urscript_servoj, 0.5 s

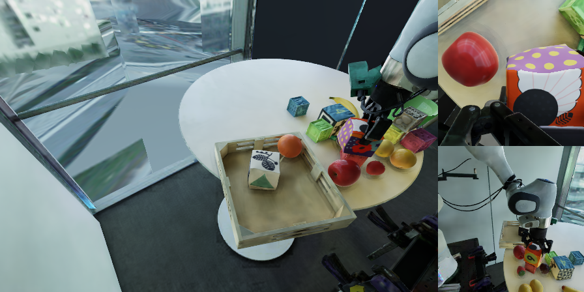R joints -18 5 1 -143 0 147 128, 454 -139 111, 0 0 -100, 56 -83 0, 76. Camera 323 445 518, 57 -39 -72, -56 -83 0
servoj([-0.3076, 0.0857, 0.0163, -2.4873, 0.0058, 2.5597, 2.2408])
rq_move(34)

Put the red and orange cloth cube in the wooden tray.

servoj([-0.3073, 0.0740, 0.0168, -2.4813, -0.0104, 2.5395, 2.2495])
rq_move(170)
